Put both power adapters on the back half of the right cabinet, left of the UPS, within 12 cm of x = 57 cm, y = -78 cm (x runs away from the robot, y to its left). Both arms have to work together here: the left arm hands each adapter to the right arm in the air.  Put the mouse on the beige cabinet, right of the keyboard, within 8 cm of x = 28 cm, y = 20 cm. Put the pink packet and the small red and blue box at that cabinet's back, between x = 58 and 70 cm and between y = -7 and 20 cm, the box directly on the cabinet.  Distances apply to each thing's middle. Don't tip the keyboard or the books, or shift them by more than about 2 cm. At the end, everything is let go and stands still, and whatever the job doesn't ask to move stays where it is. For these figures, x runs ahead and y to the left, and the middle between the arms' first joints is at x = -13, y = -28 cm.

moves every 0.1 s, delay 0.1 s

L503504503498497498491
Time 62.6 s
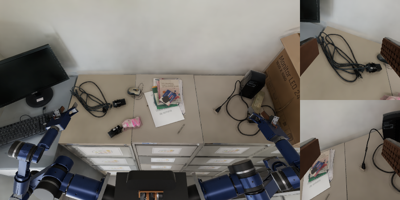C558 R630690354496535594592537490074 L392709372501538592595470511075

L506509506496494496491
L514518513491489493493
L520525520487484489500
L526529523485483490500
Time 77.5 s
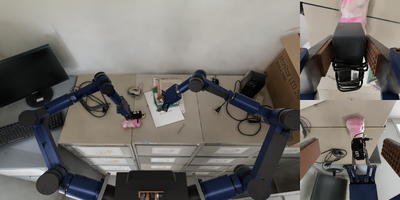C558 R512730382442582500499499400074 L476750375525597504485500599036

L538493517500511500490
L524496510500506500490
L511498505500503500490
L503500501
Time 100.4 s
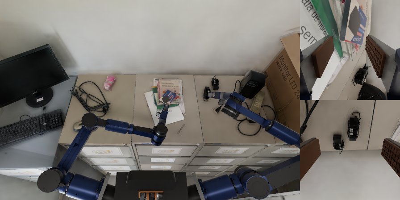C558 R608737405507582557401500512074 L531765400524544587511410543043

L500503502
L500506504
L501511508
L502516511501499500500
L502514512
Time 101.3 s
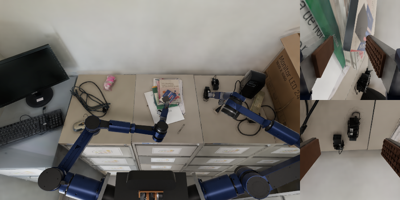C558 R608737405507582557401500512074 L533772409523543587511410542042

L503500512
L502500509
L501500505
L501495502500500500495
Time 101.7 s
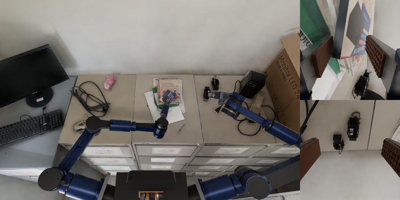C558 R608737405507582557401500512074 L534771413523543587511410541042

L500489501500500500495
L501483503500500500492
L501480504500500500492
L501479506500500500492
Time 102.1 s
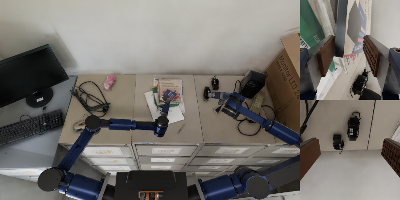C558 R608737405507582557401500512074 L535767413523544587512410542034

L502480508500500500492
L502486506500500499492
L501491504501500499492
L500496502501500500492
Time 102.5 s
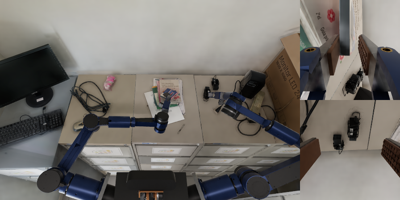C558 R608737405507582557401500512074 L536760416524544587511410542021

L500498501500500500492
L500495500500500500492
L499492498500500500494
L499484496
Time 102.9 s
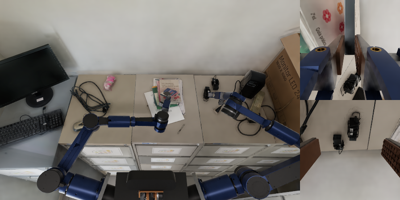C558 R608737405507582557401500512074 L536759416524543587511410542011

L499476494
L499473494
L498473494
L499480496
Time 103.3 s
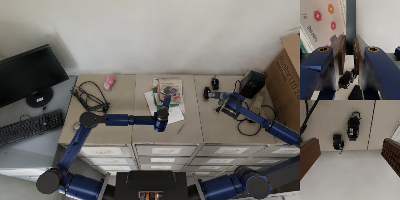C558 R608737405507582557401500512074 L535748413523544587511410542010

L499488498
L500495499
hold
hold
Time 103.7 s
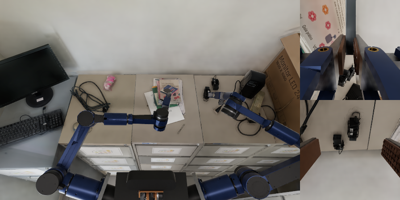C558 R608737405507582557401500512074 L535745412524543587511410542009

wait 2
L492500503500499500500
L484501506499498500500
L468502513498497500500
L454502518498496500500
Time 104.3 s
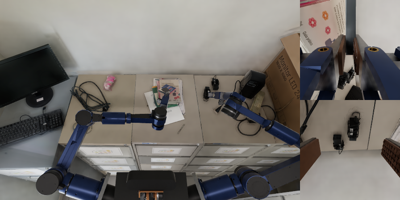C558 R608737405507582557401500512074 L530745414522544587511410543009

L446502522498495500500
L444503523498495501500
L443503523498494501500
L442502523498494500500
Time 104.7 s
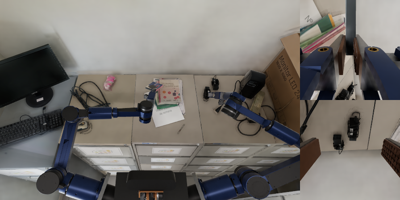C558 R608737405507582557401500512074 L504746424514548587508412547009

L442503522498495500500
L441503523498494500500
L442503523498494500500
L442503523498494500500
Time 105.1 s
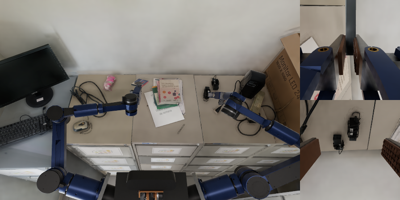C558 R608737405507582557401500512074 L479748434507550586504413550009

L442503523498494500500
L444504521498495500500
L452510519498496500500
L460517518499497500500
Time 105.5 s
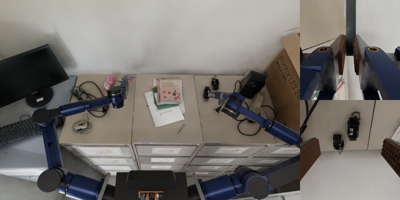C558 R608737405507582557401500512074 L459749442502552585502415552009

L469524515
L476529513
L485527508
L491523504
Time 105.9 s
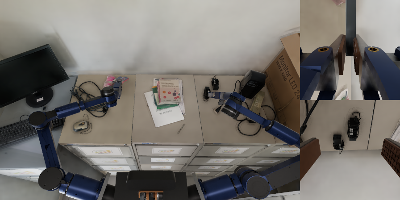C558 R608737405507582557401500512074 L447761449500553585501415553009

L497515502
L499509500
L500504499500499500531
L500500500500499500531
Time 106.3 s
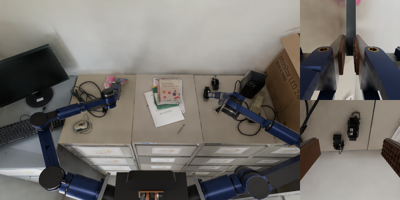C558 R608737405507582557401500512074 L445765449500553585501415553014

L500501499500500500521
L500504498500500500505
L500508497
L499511496
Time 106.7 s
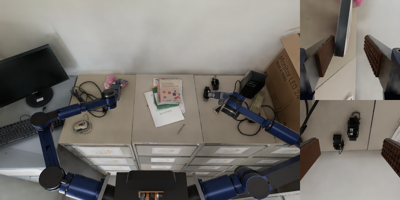C558 R608737405507582557401500512074 L445766449499553585500415553039

L500513495
L501513495
L500512493
L500512492
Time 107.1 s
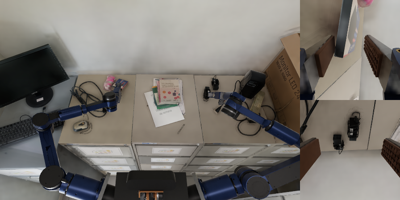C558 R608737405507582557401500512074 L445771447499553585500415553039

L500508489
L500504485
L501498483
L500494482
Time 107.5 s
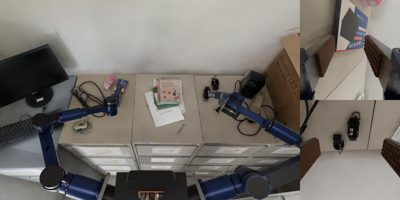C558 R608737405507582557401500512074 L446774441500553585501415553039

L500477484
L501462486
L501454482500500499537
L500450477500500499537
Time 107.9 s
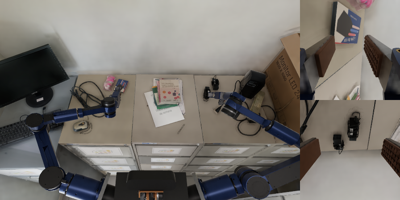C558 R608737405507582557401500512074 L446763433499553585500415553045

L500450471501500500525
L500452466501500500507
L501465474
L501477484
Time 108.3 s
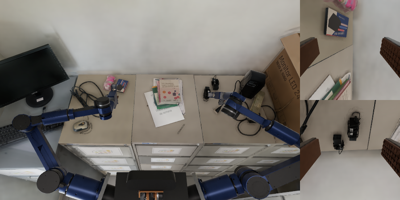C558 R608737405507582557401500512074 L446744421499553585500415553074

L501490492
L500497499
hold
hold
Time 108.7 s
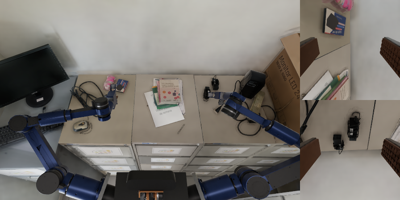C558 R608737405507582557401500512074 L446739418500553585500415553074

hold
hold
hold
hold
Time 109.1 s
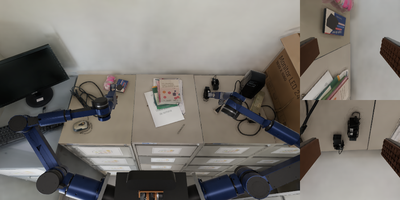C558 R608737405507582557401500512074 L446739418499553585500415553074

hold
hold
hold
hold
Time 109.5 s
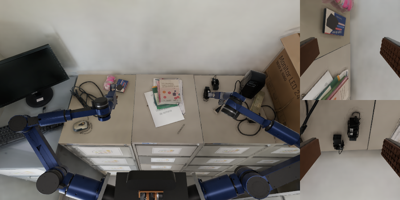C558 R608737405507582557401500512074 L446739418499553585500415553074

hold
hold
hold
hold
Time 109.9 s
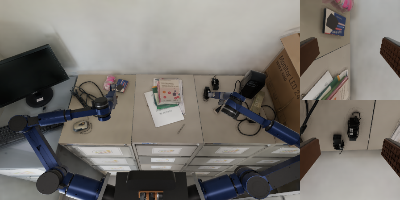C558 R608737405507582557401500512074 L445739418499553585500415553074

done
